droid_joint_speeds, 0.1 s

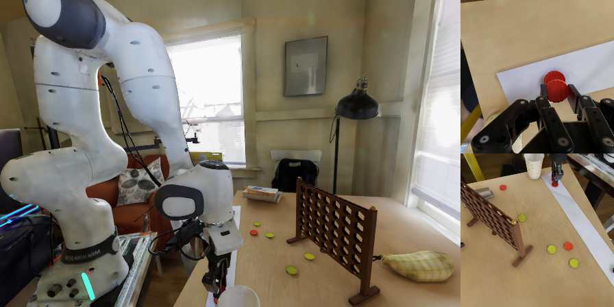R joints -32 9 12 -163 -13 171 25, 332 -94 44, -2 1 -100, 51 86 0, 31. Camera 309 -522 492, 16 97 -19, 98 -17 -5

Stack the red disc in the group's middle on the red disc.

[0.22, 0.16, -0.23, 0.05, -0.12, 0.12, 0.10, 1.00]
